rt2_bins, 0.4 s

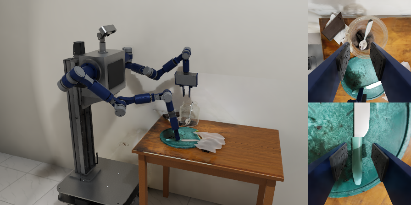R 522 -18 40, 22 10 -97, 39 -92 0, 39. L 506 262 236, 0 26 -97, 100 -1 0, 33. Camera 947 -1614 875, -32 88 -34, 94 34 0

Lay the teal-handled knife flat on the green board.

0 95 103 174 127 128 126 92 128 128 128 128 128 128 159
